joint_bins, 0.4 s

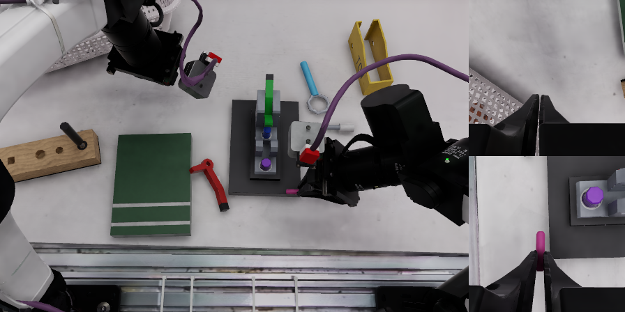R joints 32 69 34 -19 -41 -39, 177 -84 77, 3 79 -62, 100 -7 -4, 7. L joints -22 108 92 -66 4 87, 367 176 111, 10 -12 -99, -93 34 -14, 5. Camera -3 17 690, 36 1 -93, 1 -100 -1

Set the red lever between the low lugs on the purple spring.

100 158 142 125 110 101 0 128 128 128 128 128 128 11
